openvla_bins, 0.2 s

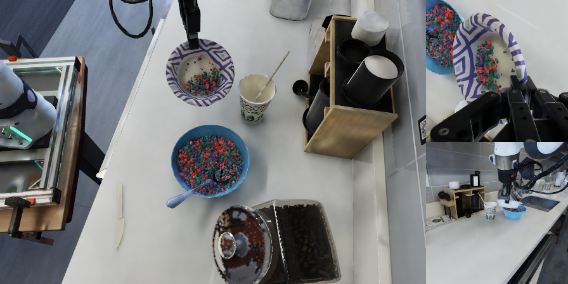R -43 -220 633, 10 76 64, -23 -61 76, 11. Camera 651, -1 -45 -90

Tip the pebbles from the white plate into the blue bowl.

128 143 123 142 127 136 1
